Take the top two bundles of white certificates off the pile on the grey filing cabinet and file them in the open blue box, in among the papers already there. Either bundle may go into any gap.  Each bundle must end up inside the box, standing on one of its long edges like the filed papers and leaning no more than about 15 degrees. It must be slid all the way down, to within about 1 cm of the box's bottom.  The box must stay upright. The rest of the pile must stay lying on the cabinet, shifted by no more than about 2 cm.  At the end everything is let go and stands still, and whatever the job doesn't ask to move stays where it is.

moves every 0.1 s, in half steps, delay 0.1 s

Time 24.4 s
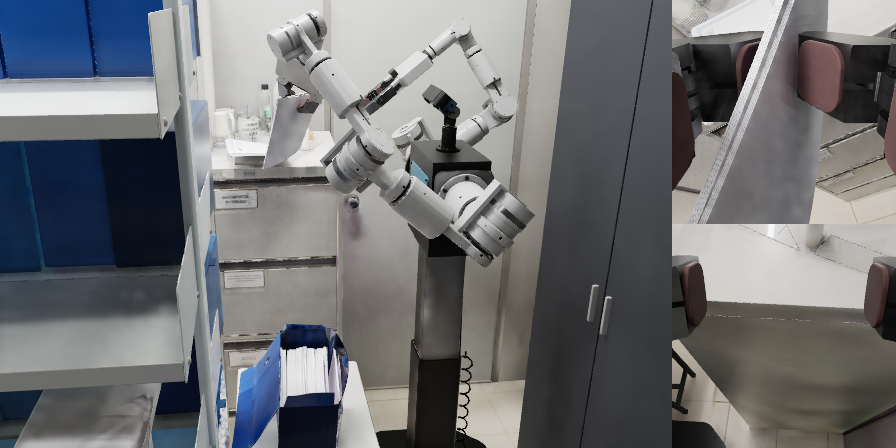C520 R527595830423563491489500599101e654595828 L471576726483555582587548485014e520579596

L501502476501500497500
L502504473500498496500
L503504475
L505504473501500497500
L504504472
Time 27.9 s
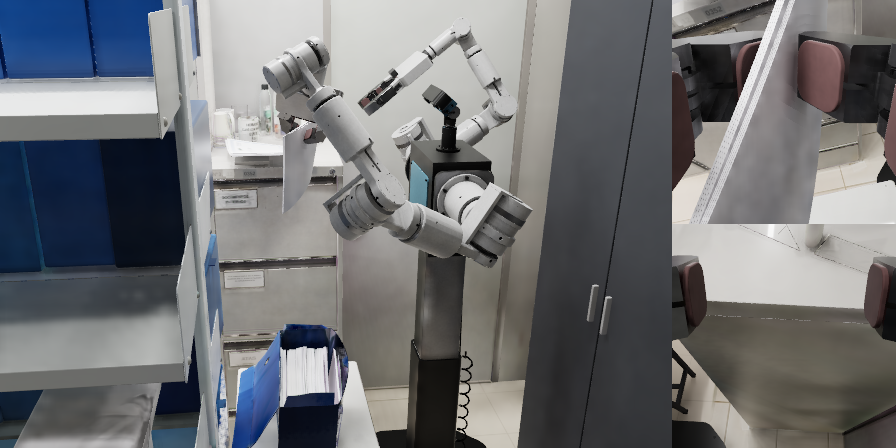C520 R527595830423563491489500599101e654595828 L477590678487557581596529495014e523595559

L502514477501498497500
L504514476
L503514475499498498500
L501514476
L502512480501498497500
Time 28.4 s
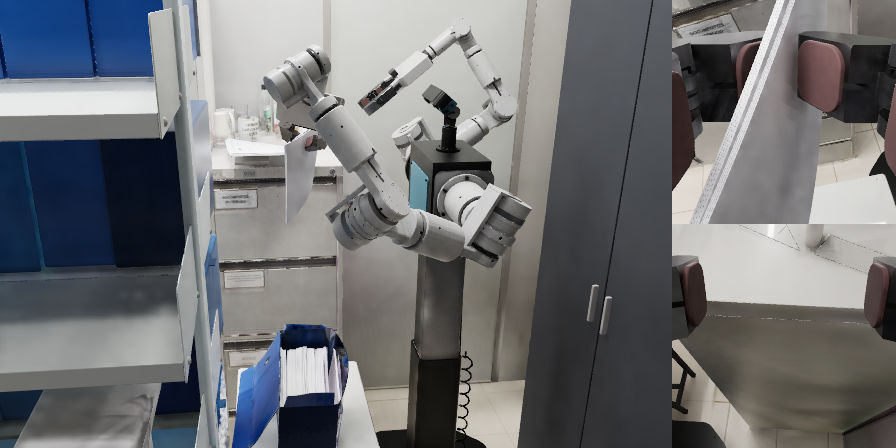C520 R527595830423563491489500599101e654595828 L478594672487557581596526496014e525599554

L503512479
L503514479499498498500
L502516477
L502516477501498497500e501520490
L502516477e501520490
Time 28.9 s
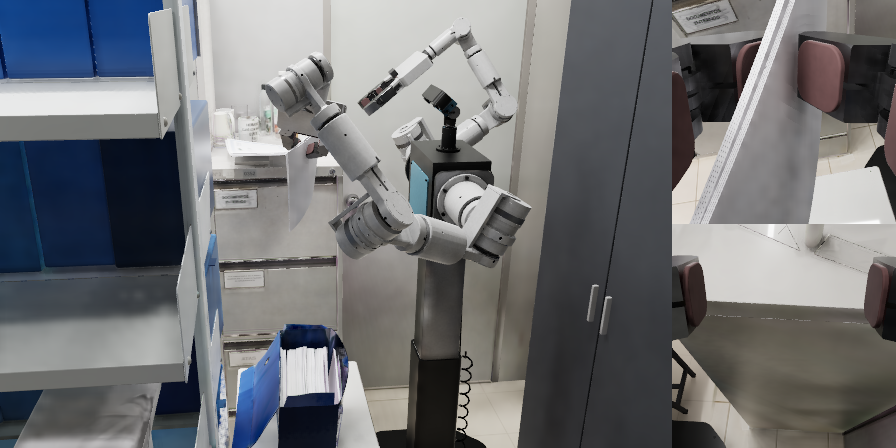C520 R527595830423563491489500599101e654595828 L479598666487558581597524498014e527602550

L503516479499500498500
L503516479499498498500
L503514482
L502516480501498497500
L502516480
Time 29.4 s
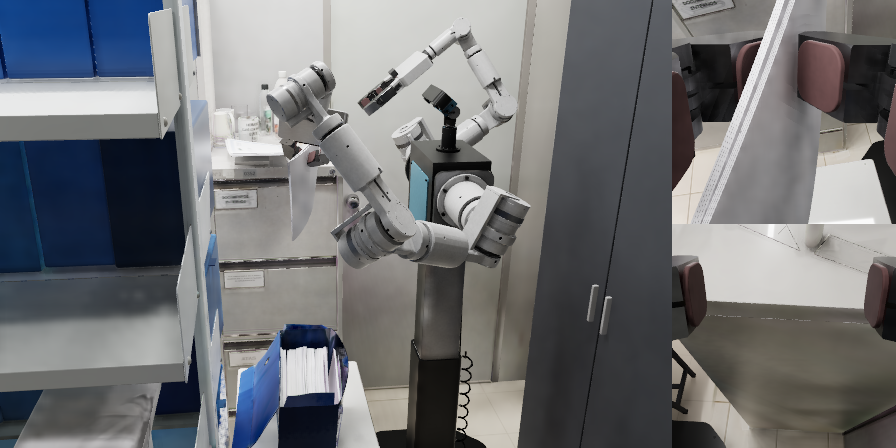C520 R527595830423563491489500599101e654595828 L479602660487558580597522500014e528607547

L502518480499498498500
L503518479
L502518477499498498500
L501518478
L502518480499498498500
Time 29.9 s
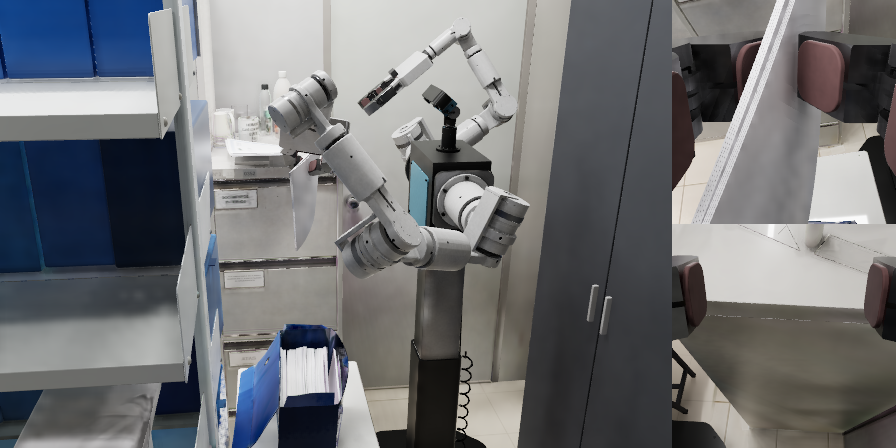C520 R527595830423563491489500599101e654595828 L480607655487559580598520501014e530611543

L503516482
L503516482501498497500
L503518482
L502520480499498498500
L502520480
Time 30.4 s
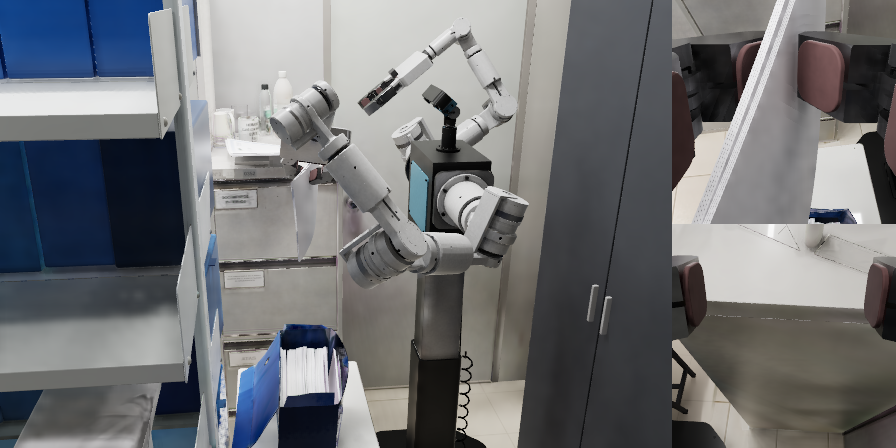C520 R527595830423563491489500599101e654595828 L481612650487560579598518503014e533614539

L503518482499498498500
L503520482
L502520480499500498500
L503518482
L502518485499498498500
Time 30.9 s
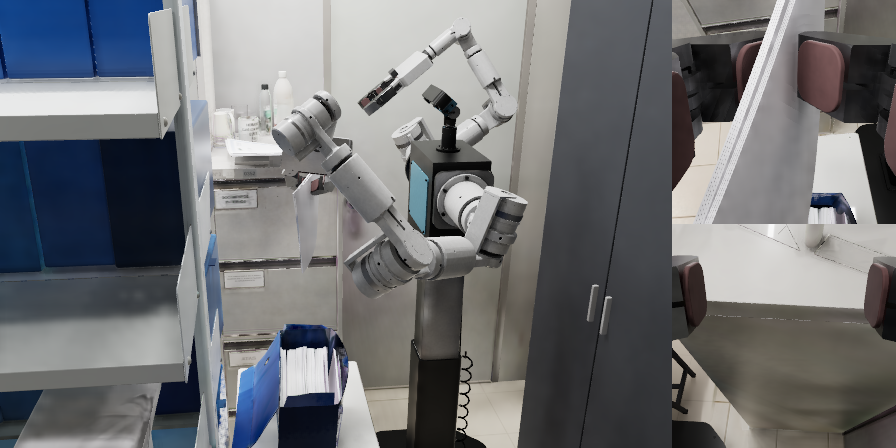C520 R527595830423563491489500599101e654595828 L482617645487561578599516504014e535618536

L501520483
L503520482499498498500
L503520482
L503520482499498498500
L503522482
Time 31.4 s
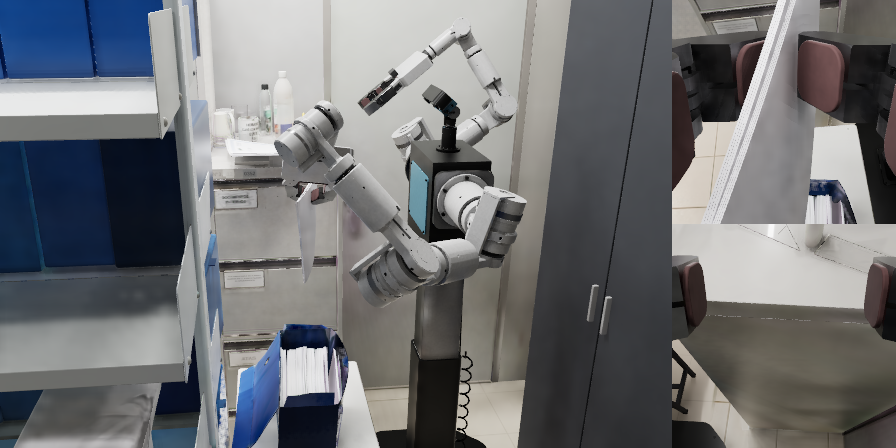C520 R527595830423563491489500599101e654595828 L482622640486562577599515506014e538621534

L501522483499498498500
L502518485
L502518485
L502522485499498498500
L502524485
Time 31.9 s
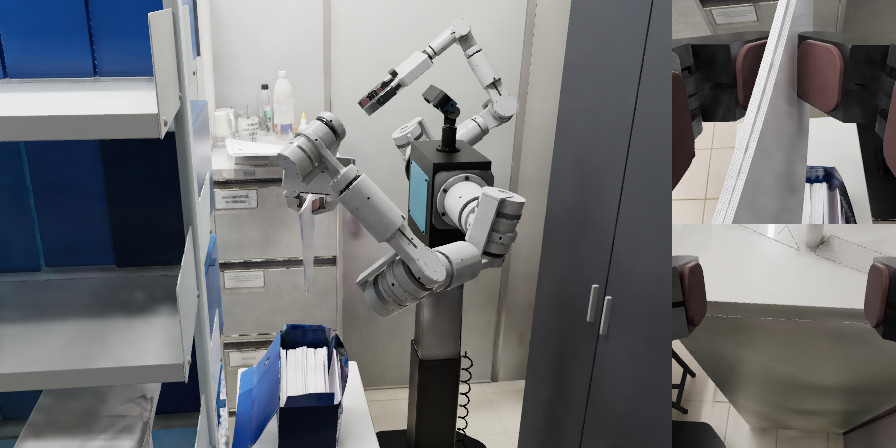C520 R527595830423563491489500599101e654595828 L483628635486563577599513507014e541625531

L502522485
L503522482499498498500
L503522482
L502522485499498498500
L501520487
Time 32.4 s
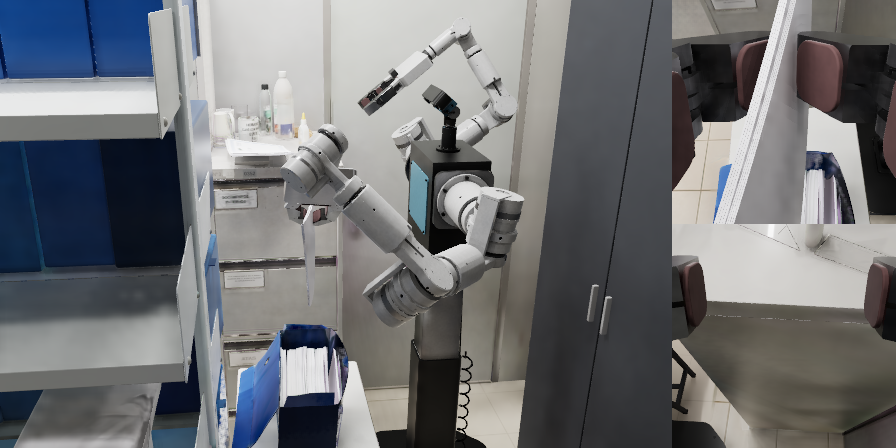C520 R527595830423563491489500599101e654595828 L483634631486564576599512509014e544628528

L501520487
L502522485499498498500
L502524485
L502524485
L502524485497498499500
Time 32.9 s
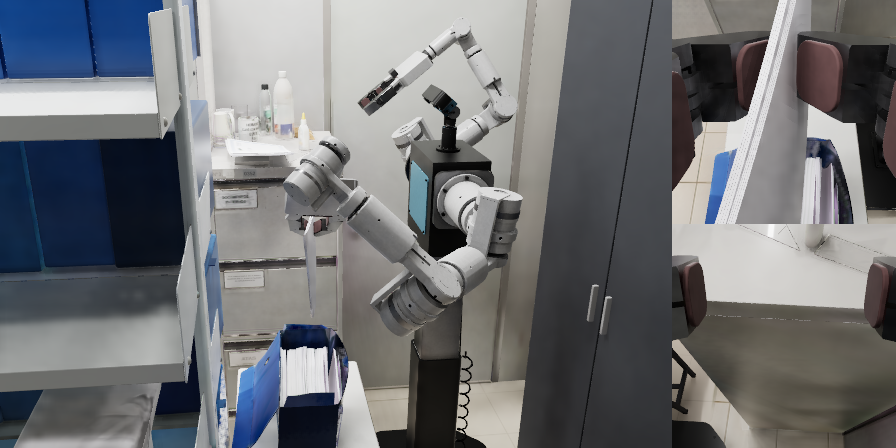C520 R527595830423563491489500599101e654595828 L484640627485564575599510510014e548632526

L502522485
L503522486
L501520487499498498500
L501518487
L501518490
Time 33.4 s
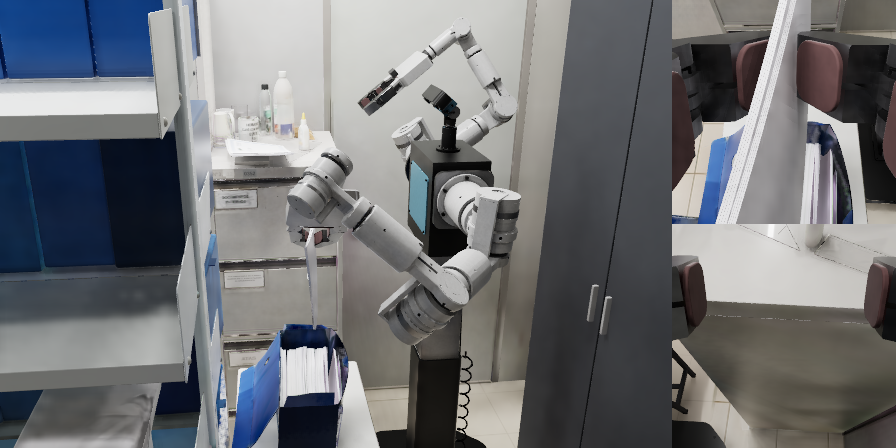C520 R527595830423563491489500599101e654595828 L484646623485566574599509512014e551634524

L502516492
L502514492499498498500
L502514492
L500512493
L500510493
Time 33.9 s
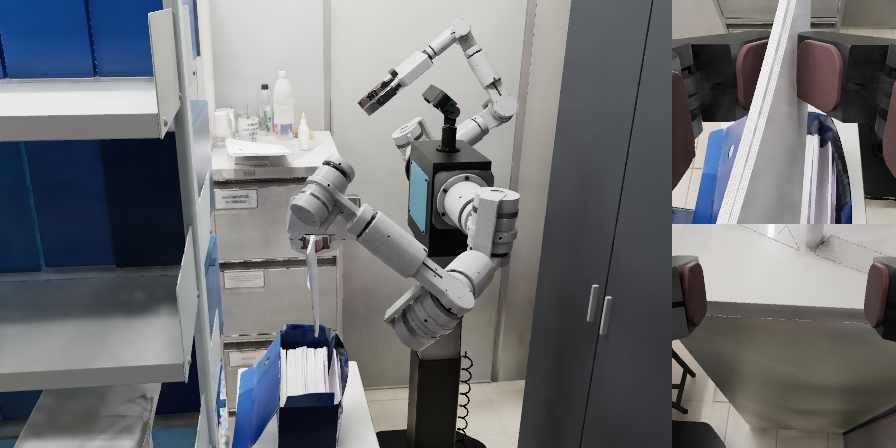C520 R527595830423563491489500599101e654595828 L485650621485566573599509513014e554636523

L501510494
L500508496
L500508496497500499500
L502508496
L501506497
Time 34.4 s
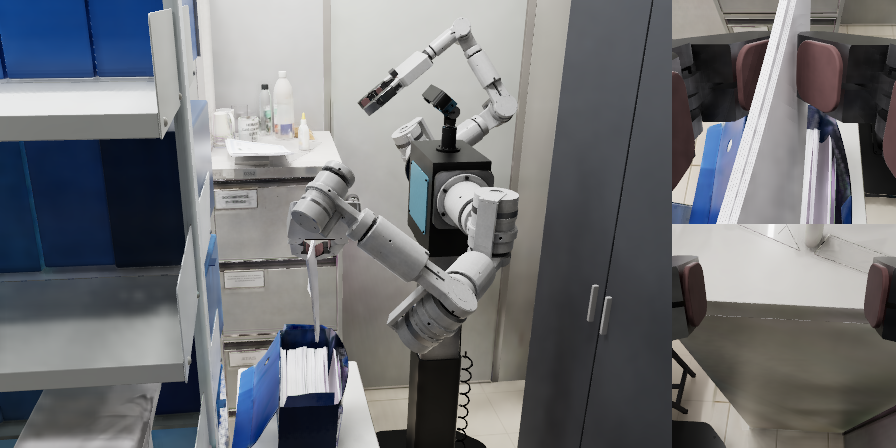C520 R527595830423563491489500599101e654595828 L485652620485567573599508513014e555637523

L501506497
L501504497
L501504497
L501504497
L501504497
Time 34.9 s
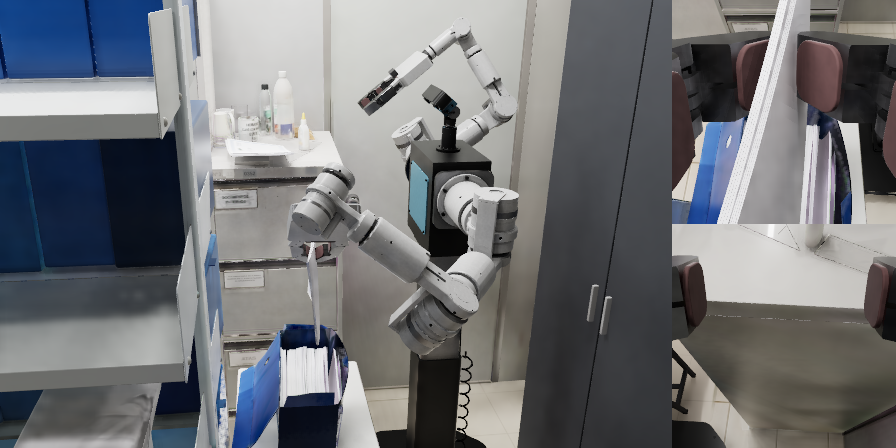C520 R527595830423563491489500599101e654595828 L485654619485567573599508513014e556638522

L501504497
L499504498500498500500
L499504498
L501504497
L501504497
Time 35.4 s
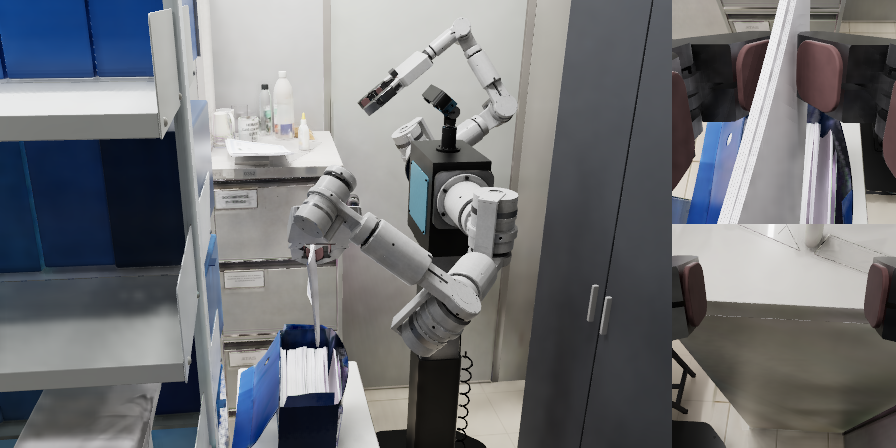C520 R527595830423563491489500599101e654595828 L485655618484567572599508514014e557638522

L501504497
L501504497
hold
hold
hold
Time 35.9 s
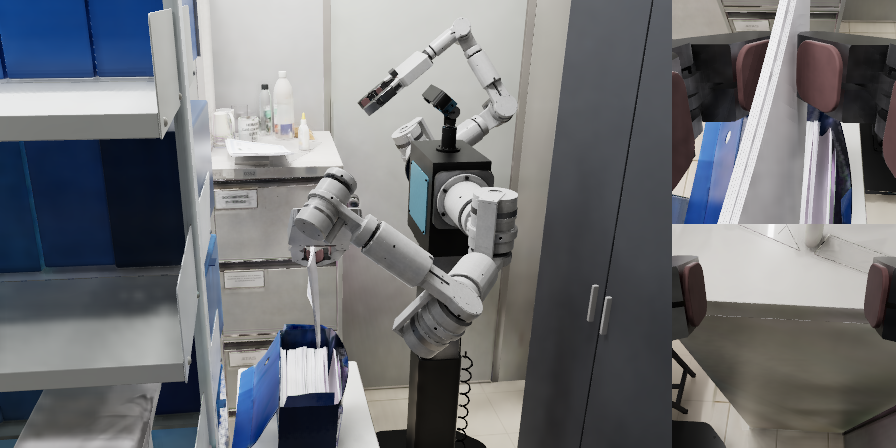C520 R527595830423563491489500599101e654595828 L485656618484567572599508514014e558639522

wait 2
L500506488
L502510477
L503510475498498501500
L501510476
L501512476
L501512476499500503500
